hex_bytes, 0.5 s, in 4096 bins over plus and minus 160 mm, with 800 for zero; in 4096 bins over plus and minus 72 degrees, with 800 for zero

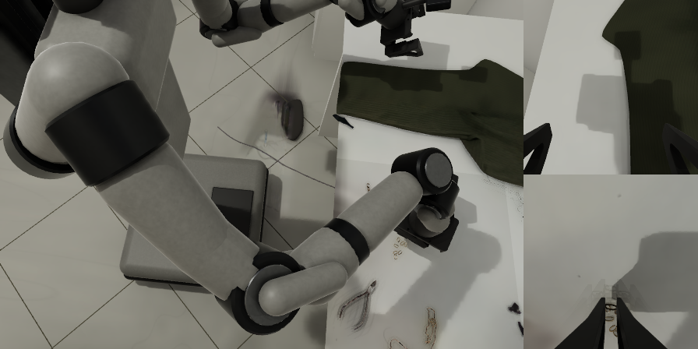R 286 716 156, 1 100 1, 85 0 -52, 9. L 340 630 572, 78 63 6, -11 23 -97, 90. Base. Camera 739, 0 93 36, 100 0 0

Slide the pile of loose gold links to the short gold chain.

8EA6507DA80D7F0817F7E80080080080080080001C800800800
